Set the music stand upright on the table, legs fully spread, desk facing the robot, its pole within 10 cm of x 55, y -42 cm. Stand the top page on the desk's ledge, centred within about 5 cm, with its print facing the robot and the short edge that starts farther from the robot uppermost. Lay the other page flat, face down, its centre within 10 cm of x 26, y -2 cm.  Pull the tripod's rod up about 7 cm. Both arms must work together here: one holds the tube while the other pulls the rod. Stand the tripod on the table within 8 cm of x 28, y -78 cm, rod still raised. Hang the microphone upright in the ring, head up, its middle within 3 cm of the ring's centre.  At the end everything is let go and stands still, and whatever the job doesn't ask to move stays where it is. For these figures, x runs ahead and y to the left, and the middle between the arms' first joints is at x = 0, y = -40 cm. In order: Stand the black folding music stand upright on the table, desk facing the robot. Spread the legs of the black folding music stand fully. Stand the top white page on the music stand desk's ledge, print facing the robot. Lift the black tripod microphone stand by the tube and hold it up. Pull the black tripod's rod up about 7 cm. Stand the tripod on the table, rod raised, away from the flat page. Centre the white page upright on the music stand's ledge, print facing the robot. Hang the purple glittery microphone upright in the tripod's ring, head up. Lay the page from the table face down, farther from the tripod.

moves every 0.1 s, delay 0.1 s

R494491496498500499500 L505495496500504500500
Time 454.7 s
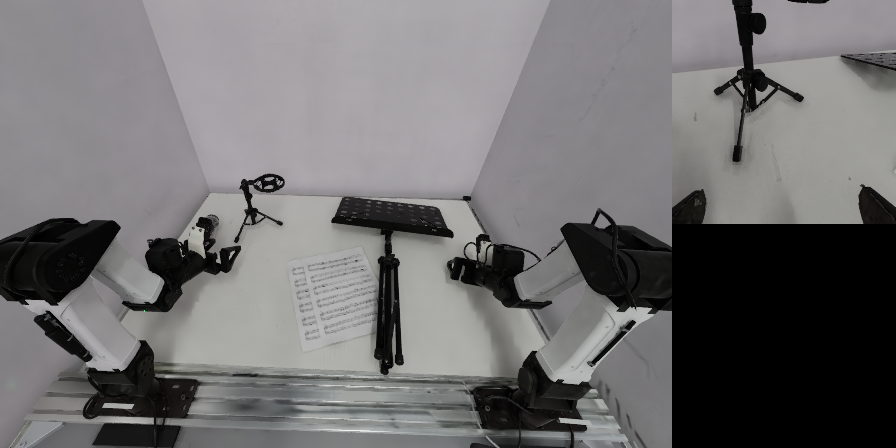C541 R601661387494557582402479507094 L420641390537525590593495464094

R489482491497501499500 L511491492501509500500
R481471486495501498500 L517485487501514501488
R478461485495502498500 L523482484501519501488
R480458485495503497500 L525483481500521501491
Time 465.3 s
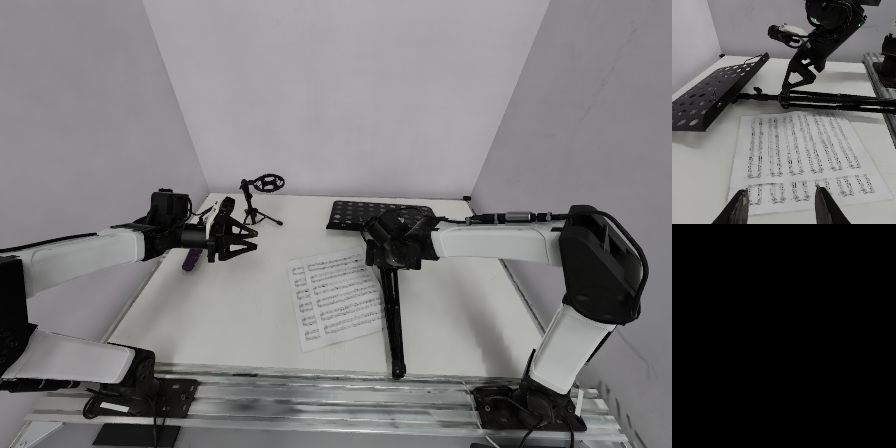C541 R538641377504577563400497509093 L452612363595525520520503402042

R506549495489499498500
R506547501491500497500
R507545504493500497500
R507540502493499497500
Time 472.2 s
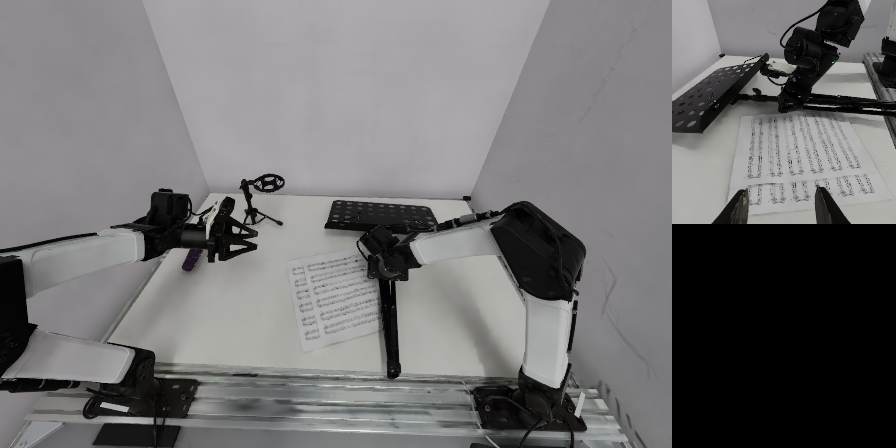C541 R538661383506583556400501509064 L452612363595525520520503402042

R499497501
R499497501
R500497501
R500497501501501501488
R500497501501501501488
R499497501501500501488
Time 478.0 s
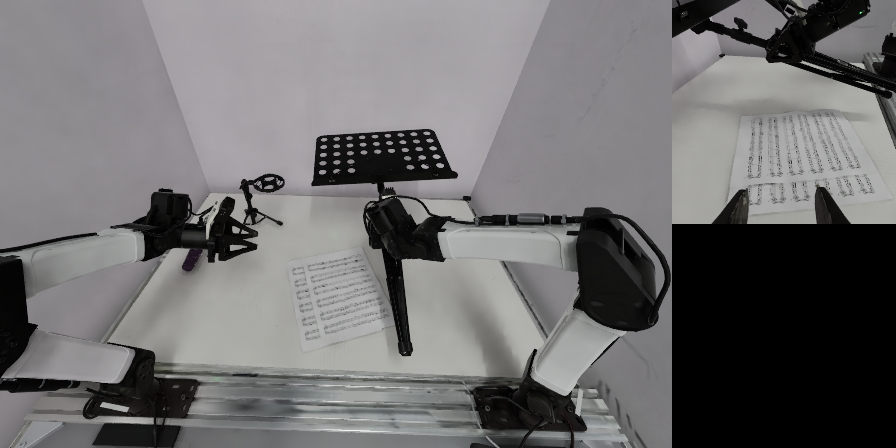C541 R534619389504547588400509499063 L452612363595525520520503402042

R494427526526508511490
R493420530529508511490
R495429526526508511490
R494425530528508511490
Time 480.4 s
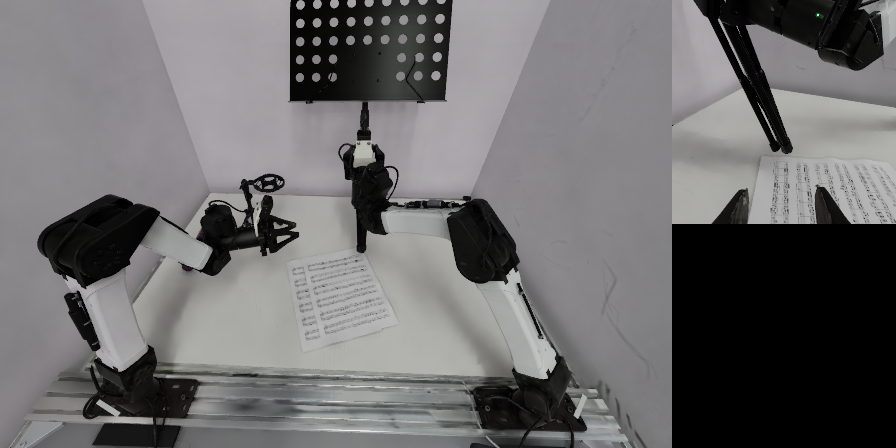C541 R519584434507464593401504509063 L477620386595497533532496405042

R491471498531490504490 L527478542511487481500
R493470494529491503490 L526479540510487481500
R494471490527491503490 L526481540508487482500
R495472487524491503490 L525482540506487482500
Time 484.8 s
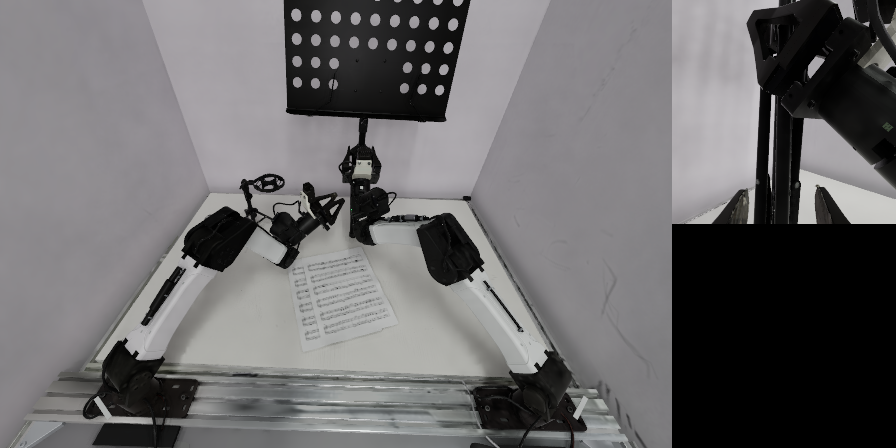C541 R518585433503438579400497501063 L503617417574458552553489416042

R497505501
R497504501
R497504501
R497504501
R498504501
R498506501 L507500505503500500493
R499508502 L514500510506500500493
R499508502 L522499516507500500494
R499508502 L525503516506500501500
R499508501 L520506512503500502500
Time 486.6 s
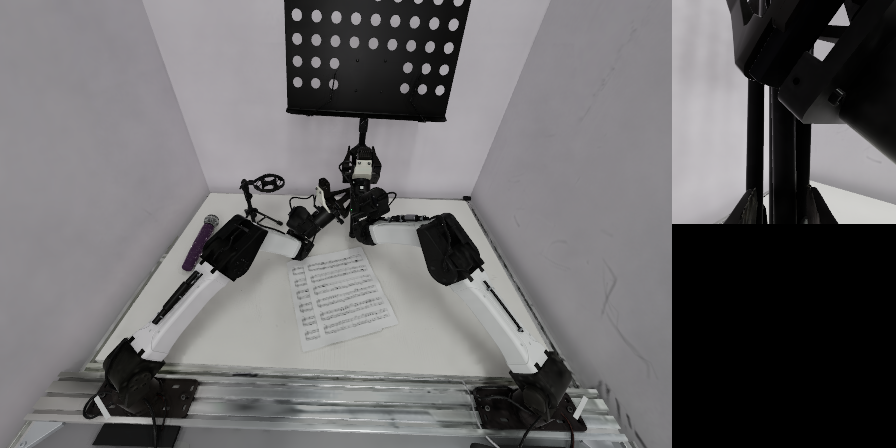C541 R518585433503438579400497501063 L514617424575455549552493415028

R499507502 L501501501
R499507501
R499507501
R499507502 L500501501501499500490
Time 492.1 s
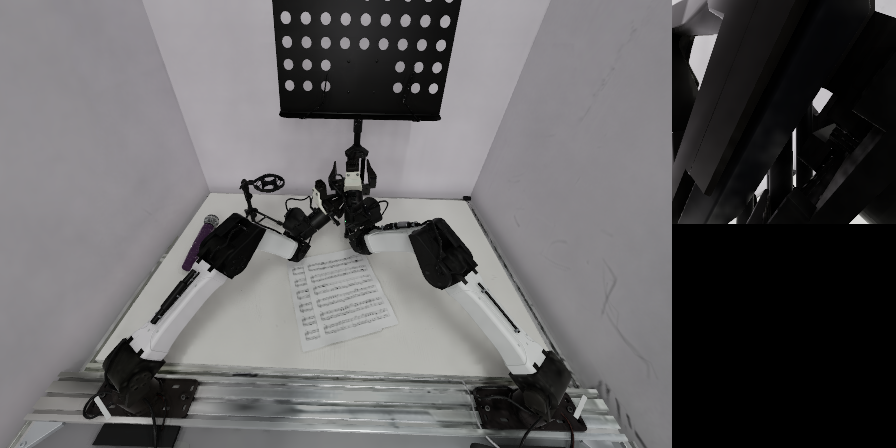C541 R511597434496445583400506500093 L511618423575456549552494415013

R516462493509501508500 L504498497
R516465481505501508500 L503498498
R516469470502501508500 L501498499
R516473456499500508500 L501498499
R511475446498499508500 L500498501
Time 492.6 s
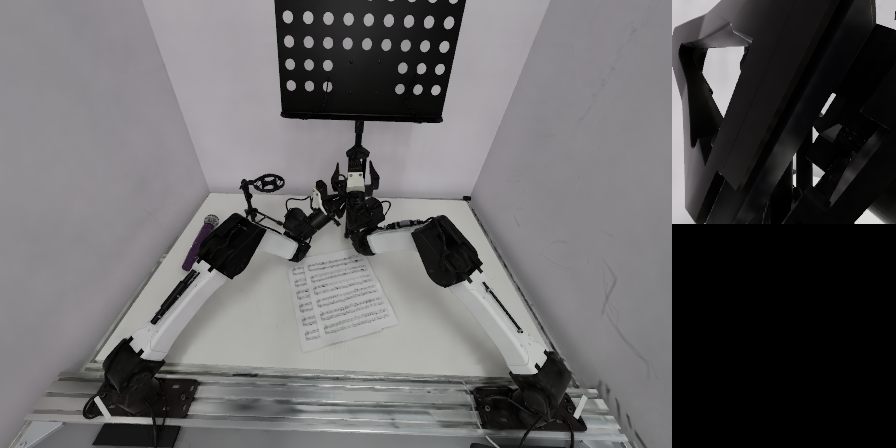C541 R517598430499451587400507503093 L512618422577456547551498414013

R505473452501498509500 L498498503498498497490
R504477454501493509495 L496498505496498497490
R508483459500488509495 L496499505496498497490
R517494464498484508489 L496498506496498497490
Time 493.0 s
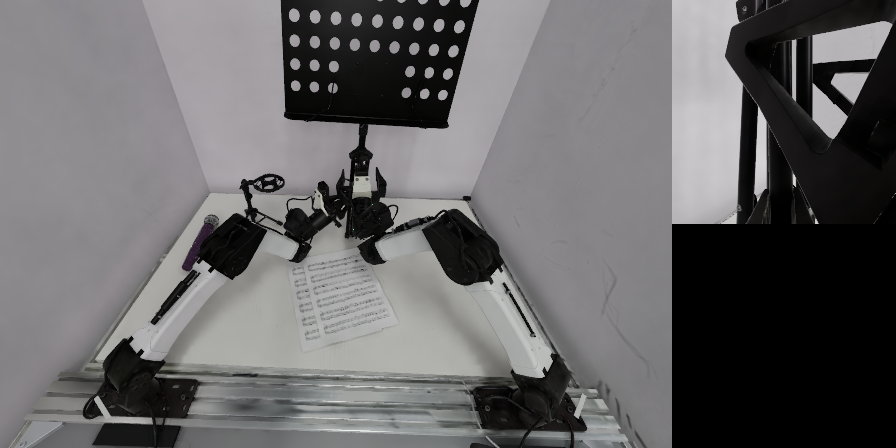C541 R518600421497459591400507500088 L513618421577456546551500414013

R519490468499480508493 L496498505496499497490
R519487473500478509489 L497499504497499497490
R518490476500476508493 L498499502
R512492479499475507488
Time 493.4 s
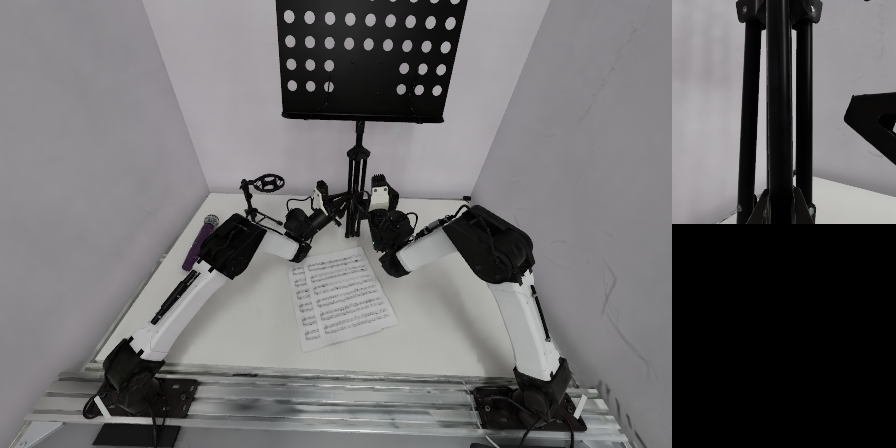C541 R528606415486468594401504486075 L512618423574455550554495416013

R505495481499473505492 L501499497
R499496486498472504487 L502499496502502501490
R496496490499471503491 L503499495502502501490
R493496493499470502486 L502499496502502501490
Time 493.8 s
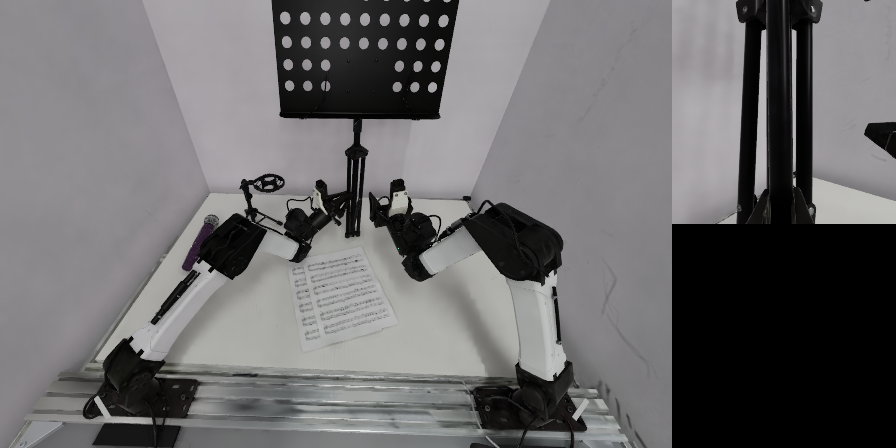C541 R535611414469475592405500468060 L511618424573455551554493416013

R491497494499470501491 L502499497
R490497493498469500486 L501499497
R489498492498469499491 L502499497
R486499492498469499487 L502498497
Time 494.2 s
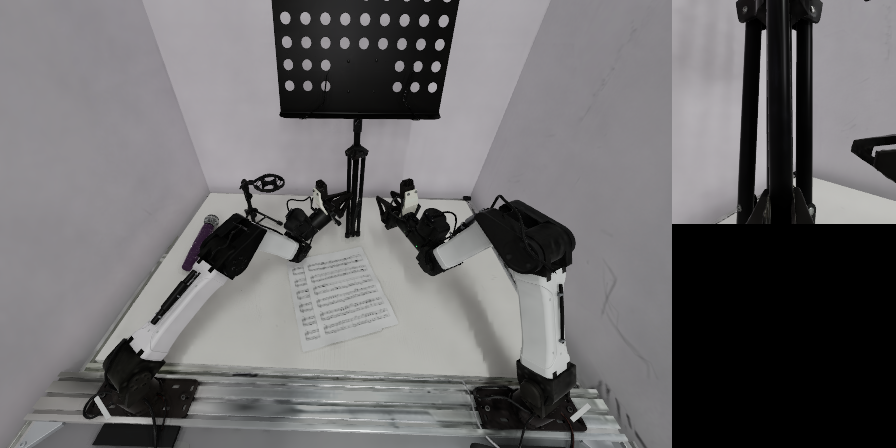C541 R539617417447484583416497446042 L511618424574455551554493416013

R484497493499470499493 L501499498
R481492493501475500495
R477492494502477501495
R477496495501479501495
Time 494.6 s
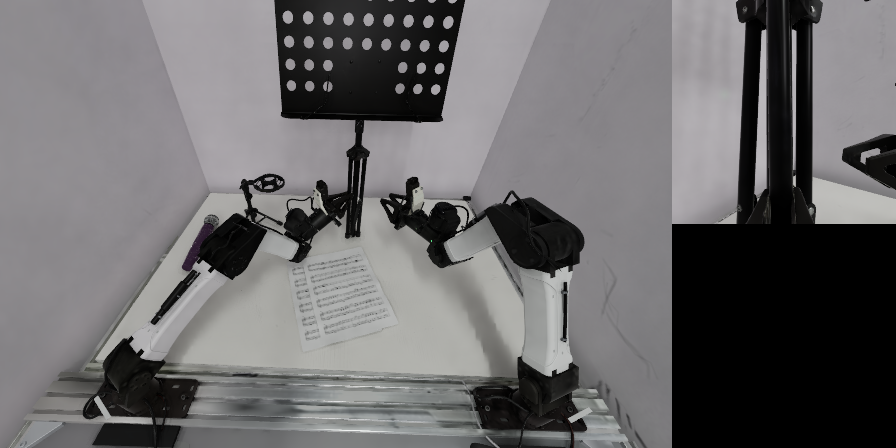C541 R538618418431488572428494431034 L512618423575455549552495415013

R477499496501480501500
R480498498501482501500
R483495497502486501500 L499499501
R483494497503486501500 L499499501
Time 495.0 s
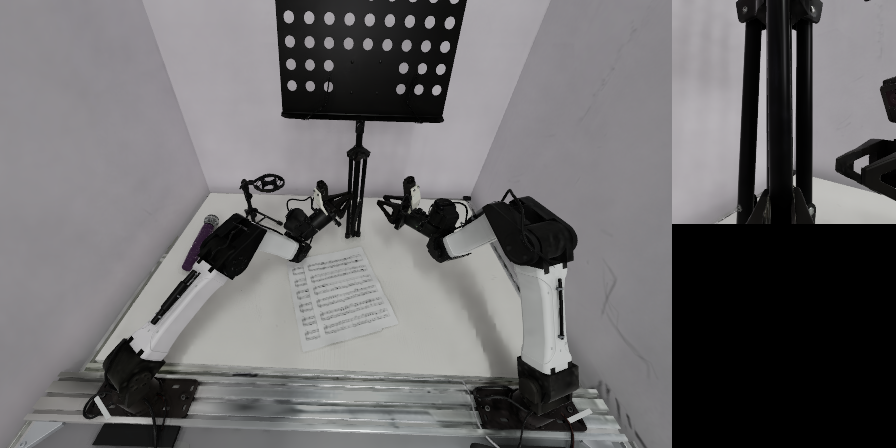C541 R535620419423490564437491423032 L512618423575455549552495415013

R483494497503486501500
R485493498503488501500 L499499501
R488493498503491501500
R489492496504494501500
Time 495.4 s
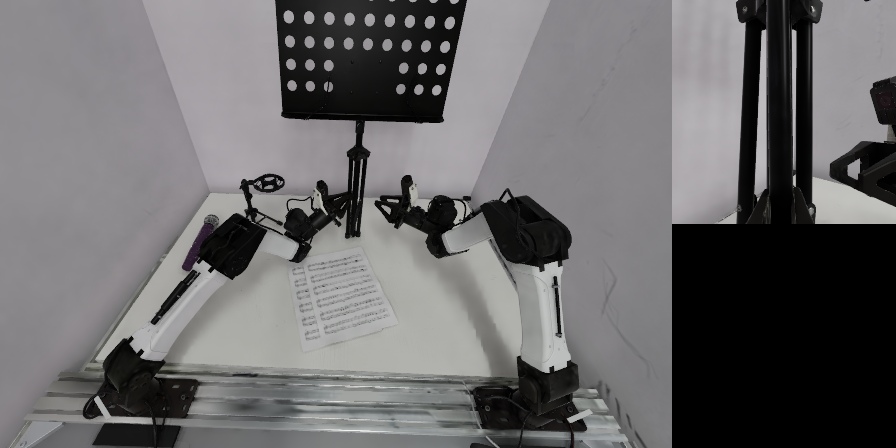C541 R534621419418492557444489418032 L512618423575455549552495415013

R490490496505495501500
R490490497506496501500
R491489497506496501500
R492490498505497501500
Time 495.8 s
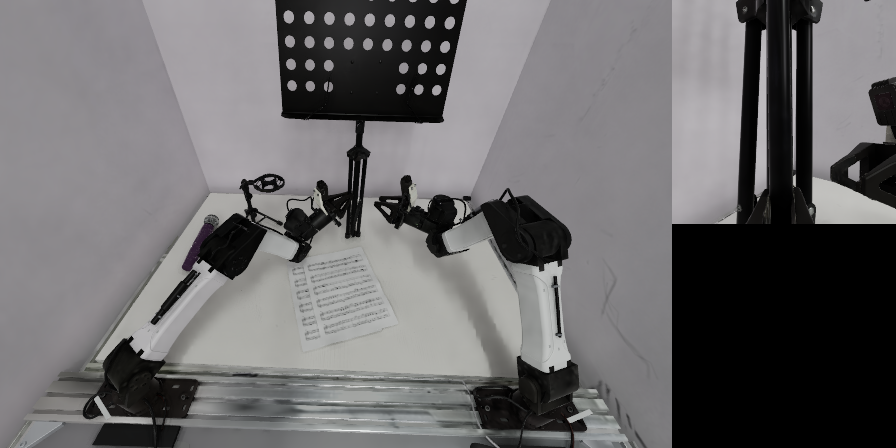C541 R533621419417492555446490417032 L512618423575455549552495415013

R493492497505498501500
R496493498504499501500
R497496498503499501500
R497497498
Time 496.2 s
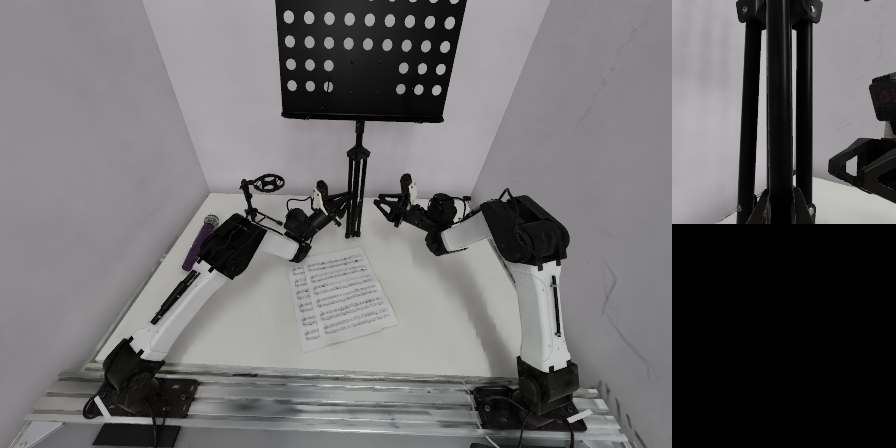C541 R532619419416489554447492416032 L512618423575455549552495415013

R497498498
R498499499
hold
hold
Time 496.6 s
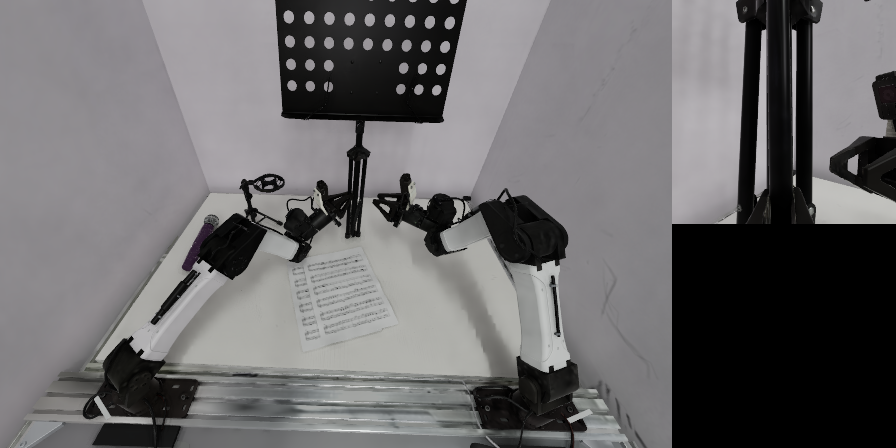C541 R532619419416488553447493415032 L512618423575455549552495415013

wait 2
R493503506499501500500
R486505512498502499500
R477506516497502499500
R472508518496502499500
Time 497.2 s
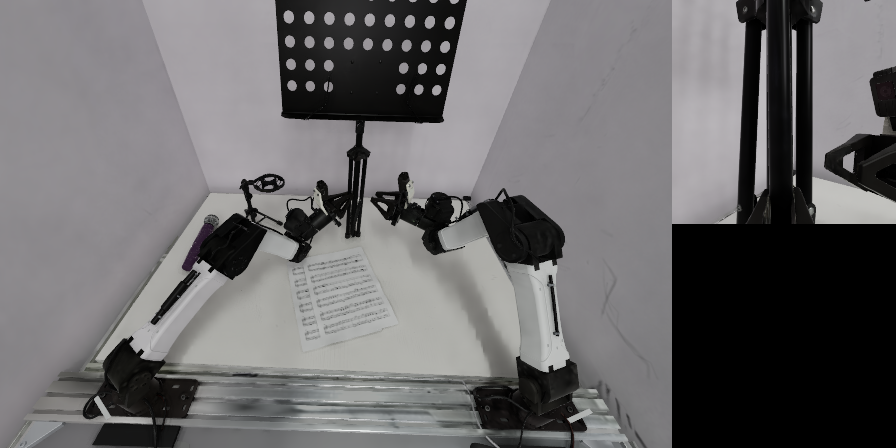C541 R528618421416487552448494414032 L512618423575455549552495415013

R477510517496503499500
R484510516496503498500
R490509513497503498500
R492505511498502499500
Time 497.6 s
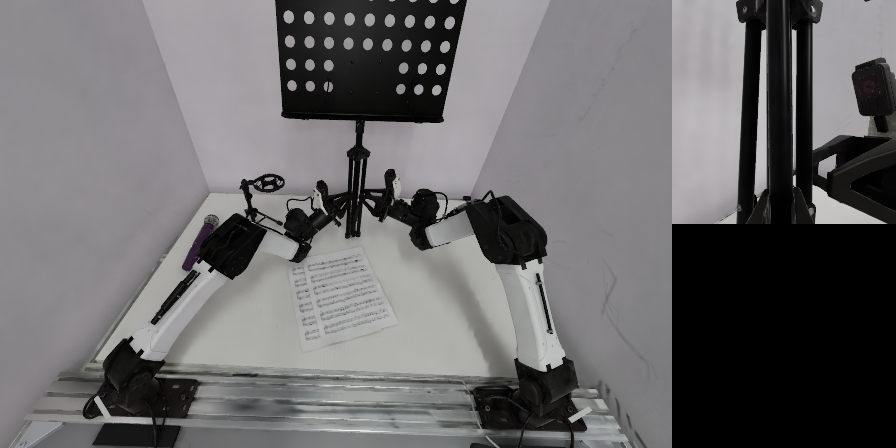C541 R520618424415487551449493414032 L512618423575455549552495415013

R495505508499502499493
R497506505499502499493
R500508503498502498495
R501508504498503498500
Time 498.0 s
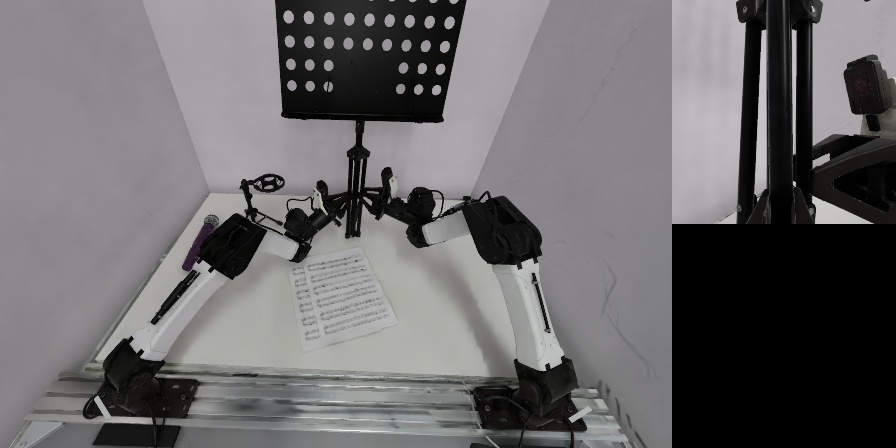C541 R519617425415486551450493414026 L512618423575455549552495415013

R501507504498503498500
R502507504498503498500
R501506503498502498494
R501504501499501499494
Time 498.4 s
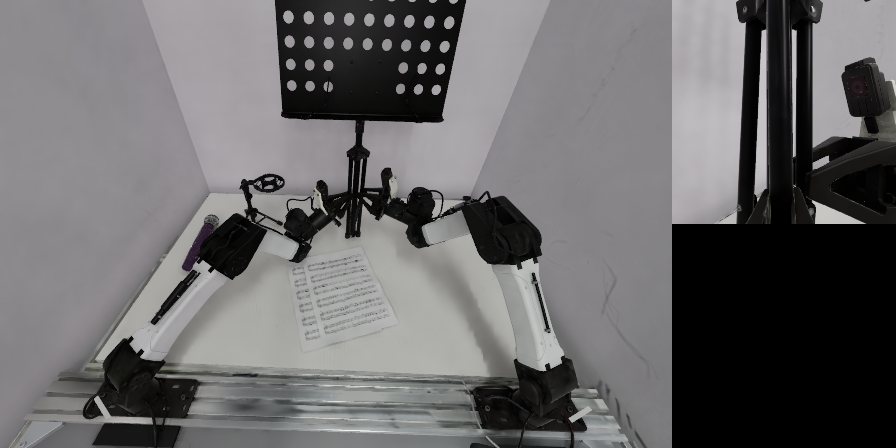C541 R519619426416488553448492415022 L512618423575455549552495415013

R500503500
hold
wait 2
R500501499500500500493
R500501499500500500493
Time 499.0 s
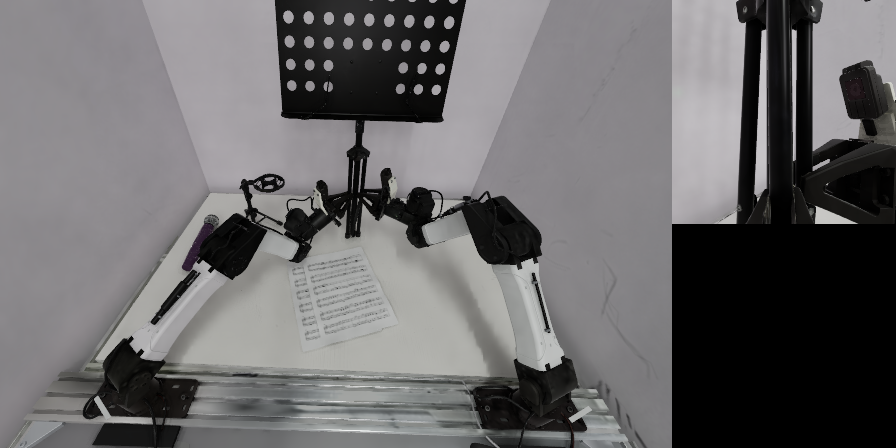C541 R519619426416488553447493415016 L512618423575455549552495415013

R500501499500500500495
hold
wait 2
R500501499500500500494
R500501499500500500494
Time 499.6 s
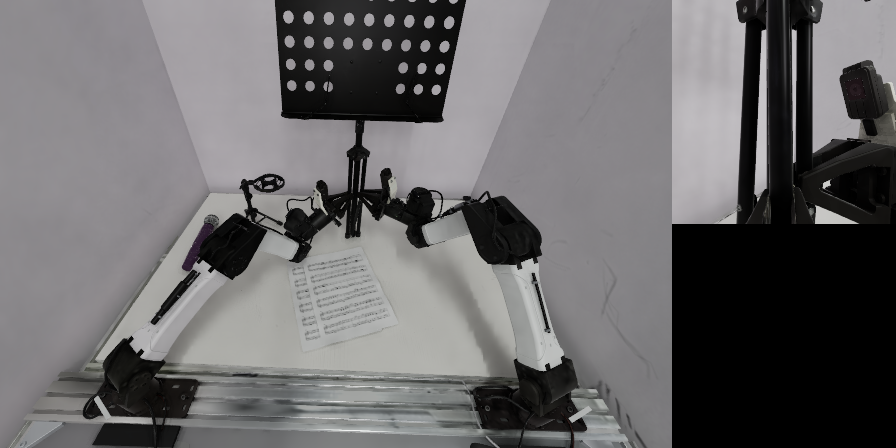C541 R519619426416488553447494415013 L512618423575455549552495415013

R500501499500500500495
R500501499499500501504
hold
R500501499499500501490
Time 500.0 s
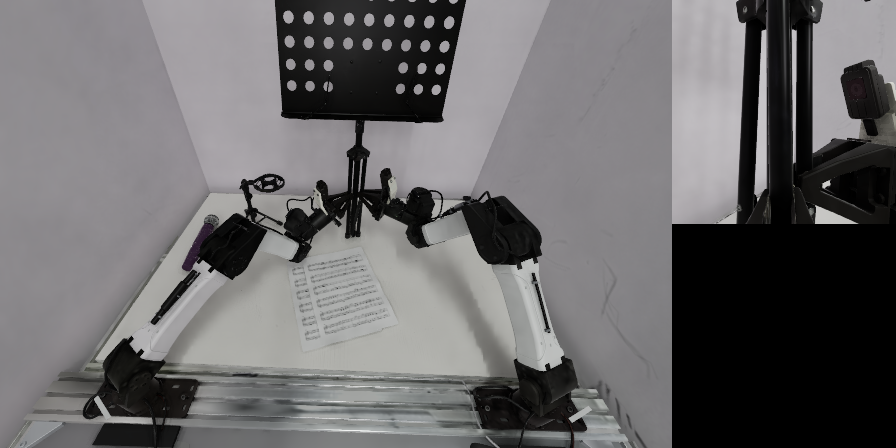C541 R519619426416488553447494415013 L512618423575455549552495415013

hold
hold
hold
hold
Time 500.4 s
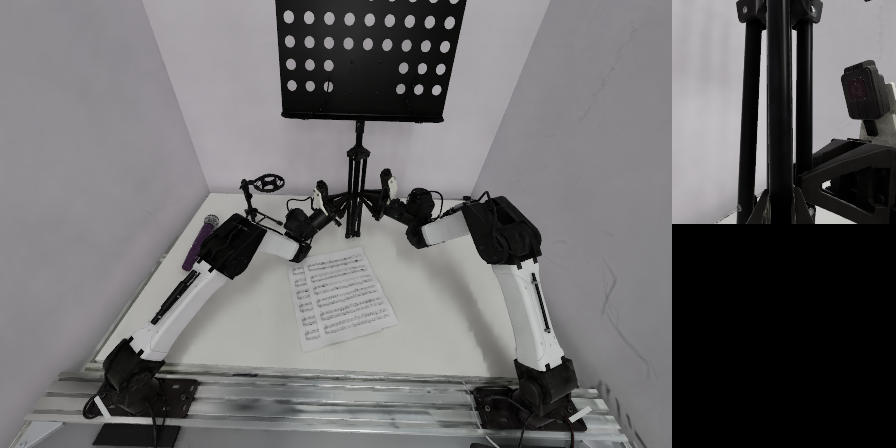C541 R519619426416488553447494415013 L512618423575455549552495415013

R502498499496500497490 L499496499499501502490
R503495498494500495490 L499493498497502505490
R506495497491500491490 L497491496495503508490
R509495496488501487490 L498489494493505511490
R512486494490501486490 L495483493494505512490
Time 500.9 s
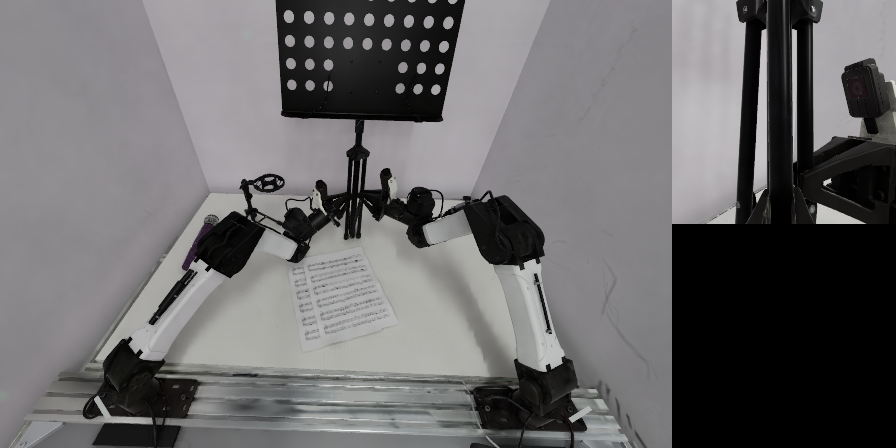C541 R520619425416496554446490416013 L510618422577462552552490415013

R514477492493501486490 L494477491497506513490
R516479490496501485490 L492480489500506514490
R517483488498501484490 L490484488501507515490
R518485487499501484490 L487487487503507515490
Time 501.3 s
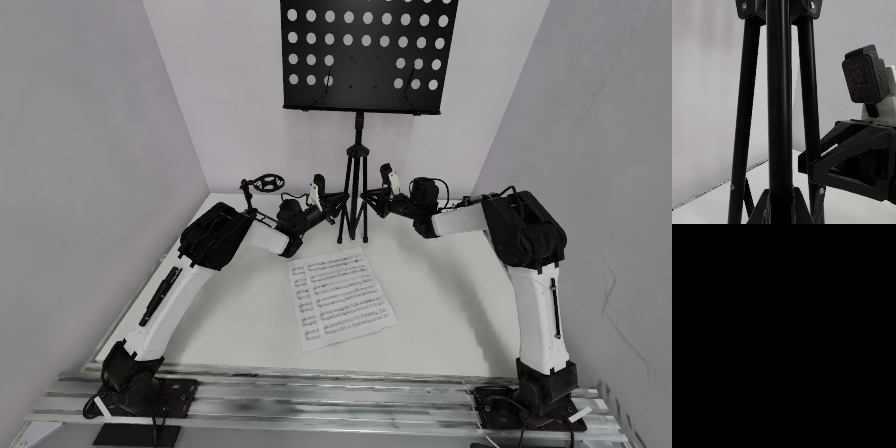C541 R522618423417509556444486419013 L508617421581474552550485415013

R519488486500501483490 L485490487503507516490
R521491486500501482490 L483495488503507517490
R523494486499501482490 L481499488502507518490
R525496486499501482490 L480502489501507518490
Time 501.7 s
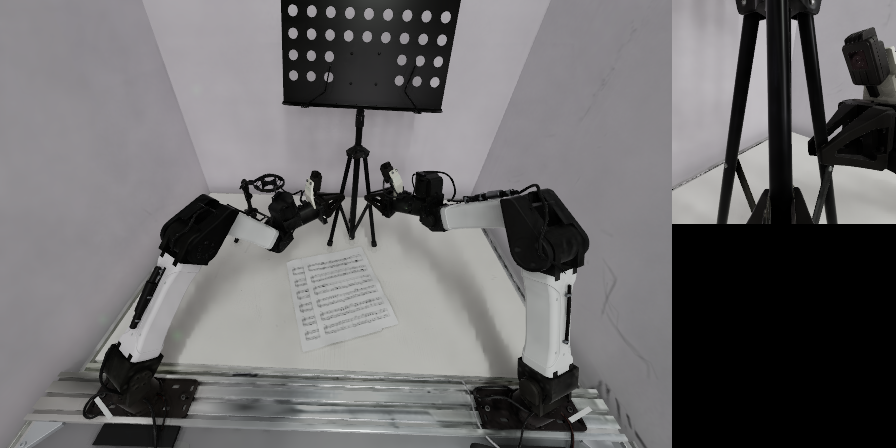C541 R525619419420524555441487420013 L504617417586488549548487413013

R526496486499501482490 L479504490500507518490
R526496487499502482490 L478505492500507518490
R526495487499502483490 L477505493500506517490
R525496487499501484490 L476507494500505516490
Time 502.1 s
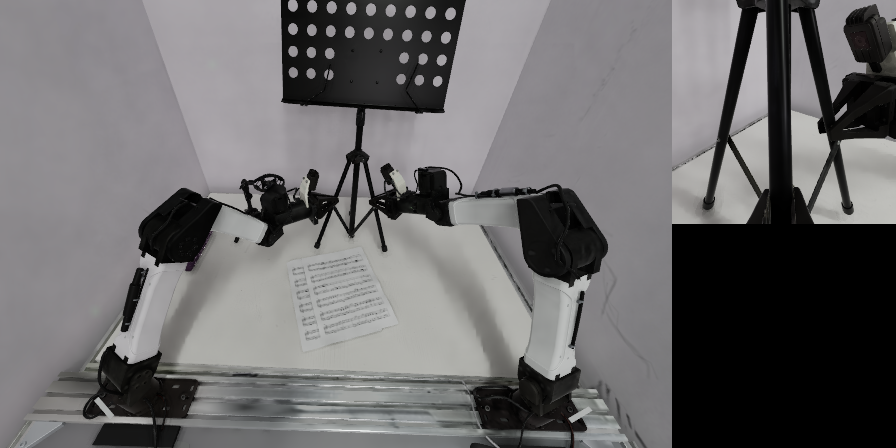C541 R529621415424537554439490421013 L499618414589501545545489411013

R524496487498500484490 L476507496499504515490
R524496488498500485490 L476508497498503514490
R524496489497500486490 L476508497497502513490
R523489492498499488490 L477500498498501511490
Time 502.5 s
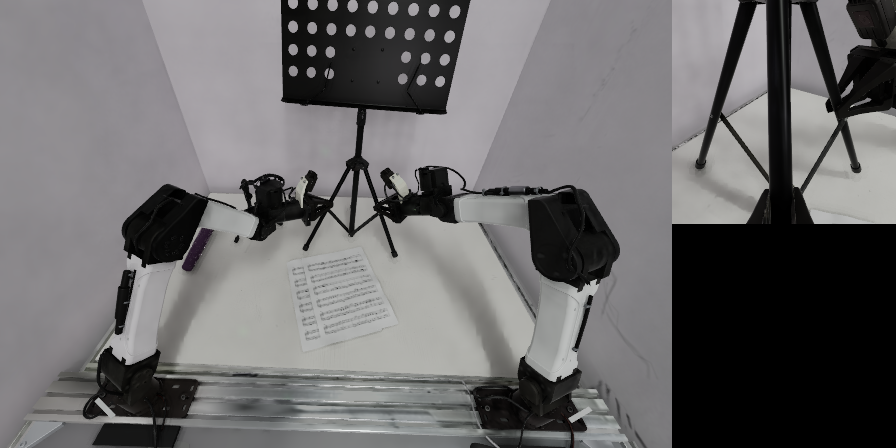C541 R531623412428546552438493422013 L496621412590512542543492410013

R522481495499499489490 L478493499499500509490
R520473499501500492490 L480484502501500506490
R518466502504500494490 L481477504503500504490
R517466503506500496490 L483477505505500502490
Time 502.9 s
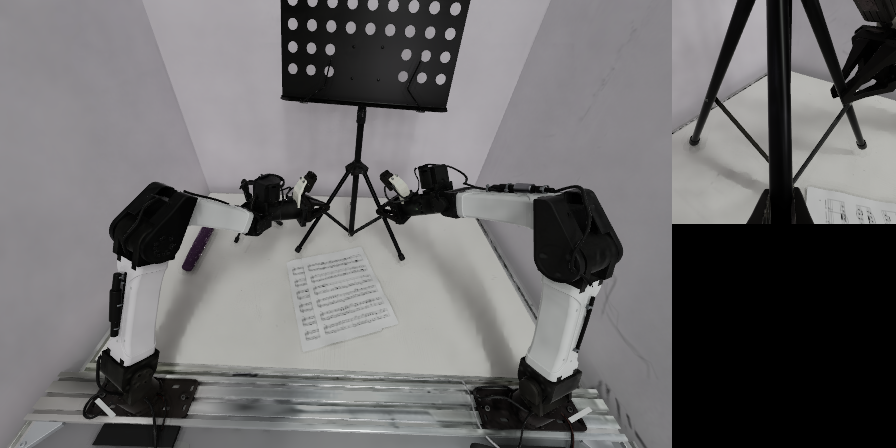C541 R532624410430553548439491421013 L494621411589520541544490411013

R517468504507500496490 L484479506505500502490
R518470505508500496490 L484482507506500501490
R518471506508501496490 L485483508506500501490
R518479506509501496490 L485489508506500501490
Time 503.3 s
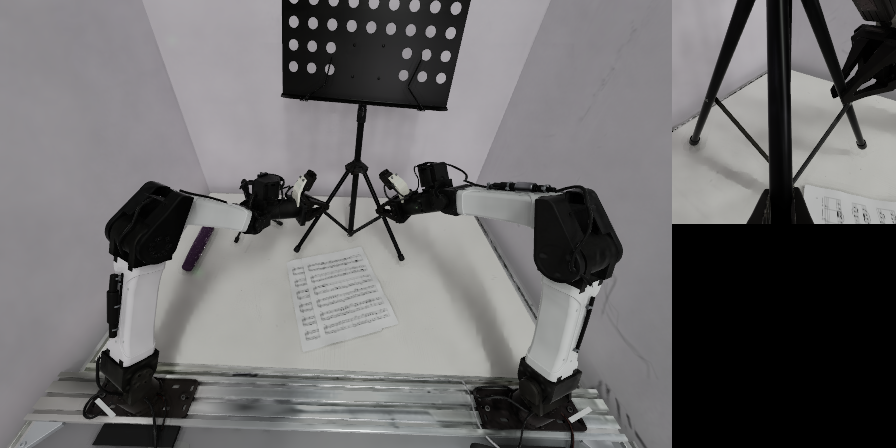C541 R532624410430553548439491421013 L494621410589520541544490411013

R518486506509501496490 L485496508506500501490
R518494506509501496490 L485502508506500501490
R518500506509501496490 L485506508506500501490
R518499506508501496490 L485506508506500501490
R517501507507501496490 L488508509505500500490
R516502508507501496490 L490509510505500499490
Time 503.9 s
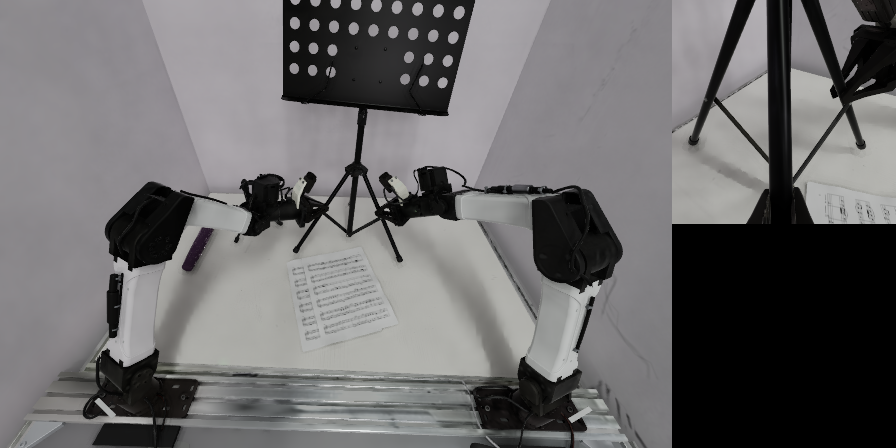C541 R532626410429551549439492421013 L494622410589520542544493410013

R515503509507501496490 L492510511505500498490
R514504509506501496490 L493511511504500498490
R513502508505501497490 L492508510503500498490
R510502508505501498490 L493508510503499498490
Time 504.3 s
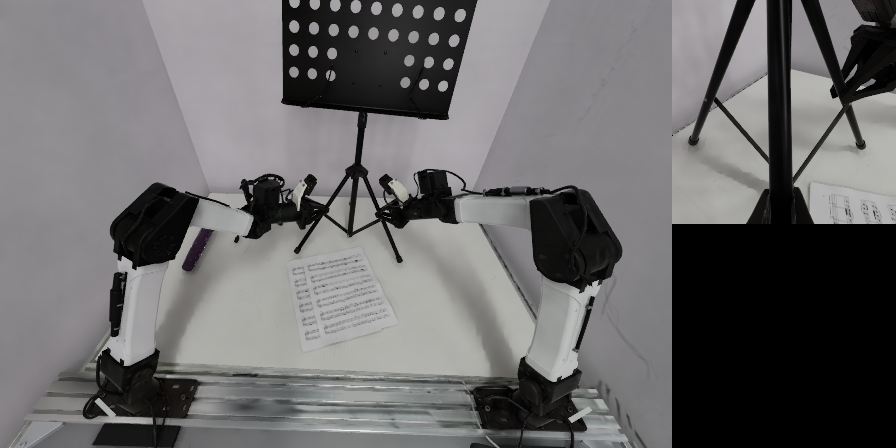C541 R532627411430550551439495421013 L494624411589518542543495410013

R508504508504501499490 L495508510502499498490
R506505509504501499490 L497509510502499497490
R507503508504501499490 L496508509502499497490
R507502506503501498490 L496507508
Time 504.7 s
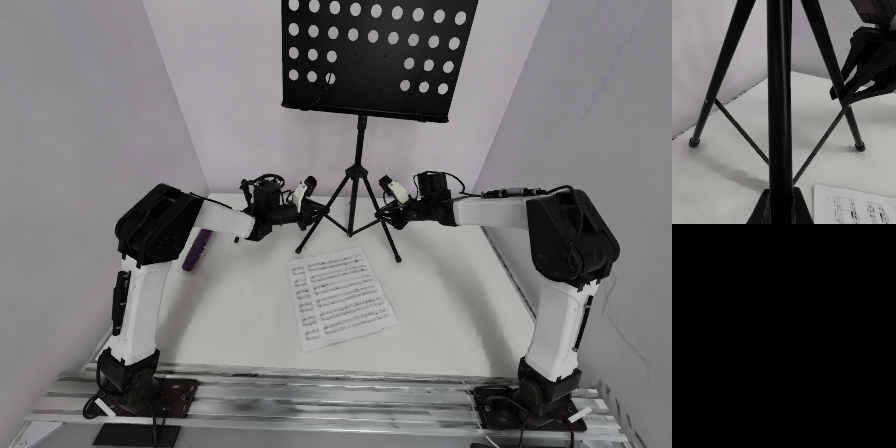C541 R532628412430548552439496421013 L494625412589516542543497410013

R508502505 L496506506
R508502505 L496506506
R508502505 L495506506
R508502505 L495506505
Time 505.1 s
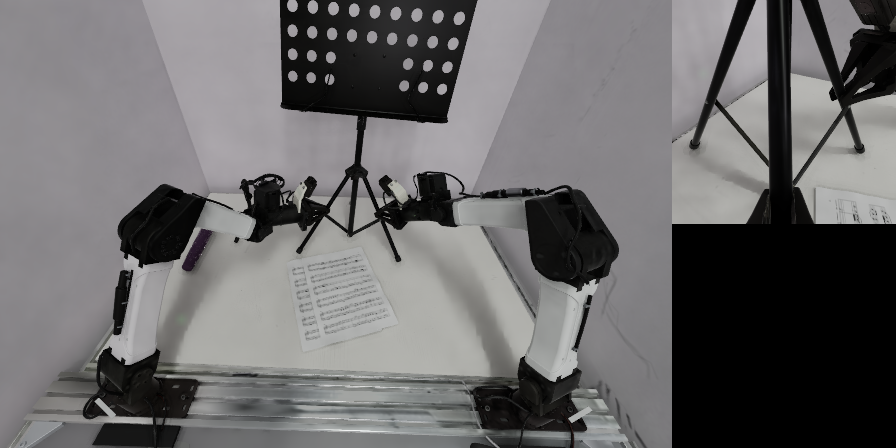C541 R532628412430548552439497421013 L495625412589515542543497410013

R508502504 L495505505
R507502504 L495505505
R507502503 L495504504
R506502503 L495504504
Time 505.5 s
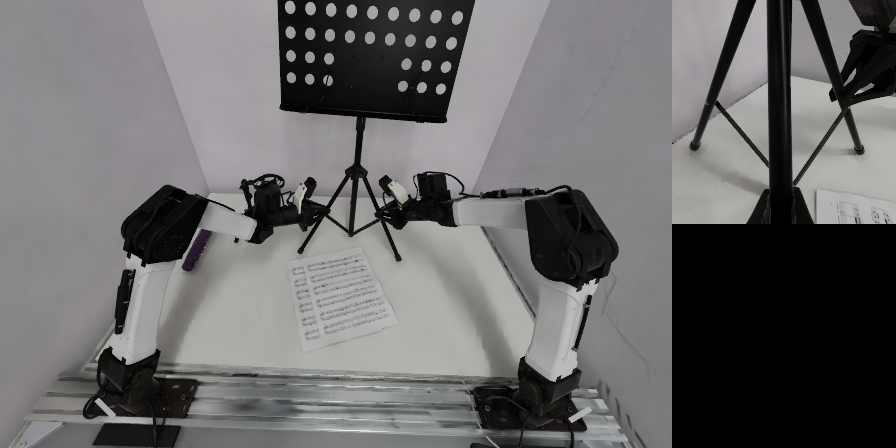C541 R532628412430548553439498421013 L495626412590513542543496410013

R506502503 L495503504
R506502503 L495503504
R506502502 L495503504
R506502502 L495503504
R505502502 L495503503
R505501502 L496502503
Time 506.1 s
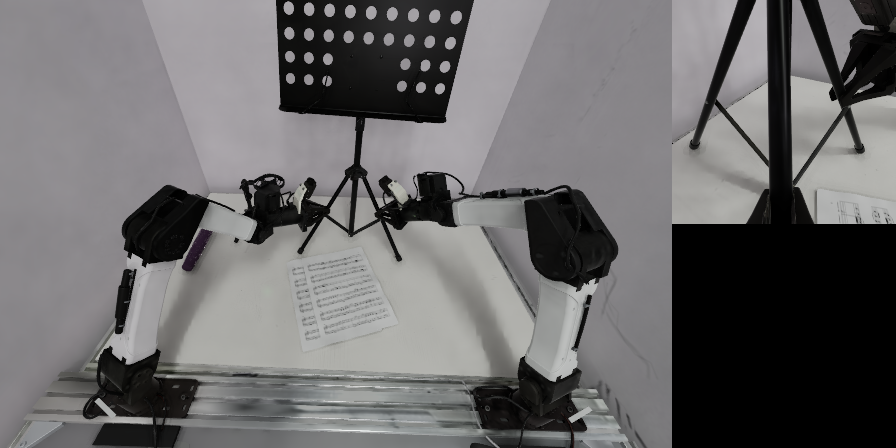C541 R532628412430548553439498421013 L494626412590513542543496410013

R505501502 L498501502
R506500502
R506500502
R505500502
R505500502
R505500502
R505500502
R505499502
